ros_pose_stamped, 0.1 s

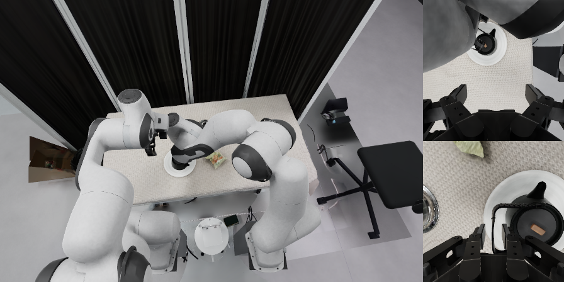R 443 151 78, 11 -7 -99, -86 50 -13, 26. L 337 250 315, 3 -2 -100, -100 -2 -3, 85. Camera -108 32 1157, 48 -2 -88, -1 -100 2
right_pose: {position: {x: 0.4430, y: 0.1513, z: 0.0783}, orientation: {x: -0.497, y: 0.865, z: -0.058, w: 0.033}}
right_gripper: {position: 0.0256}
left_pose: {position: {x: 0.3368, y: 0.2503, z: 0.3149}, orientation: {x: -0.715, y: 0.699, z: -0.017, w: 0.003}}
left_gripper: {position: 0.0850}

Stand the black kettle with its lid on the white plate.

right_pose: {position: {x: 0.4398, y: 0.1484, z: 0.0896}, orientation: {x: -0.498, y: 0.865, z: -0.058, w: 0.032}}
right_gripper: {position: 0.0257}
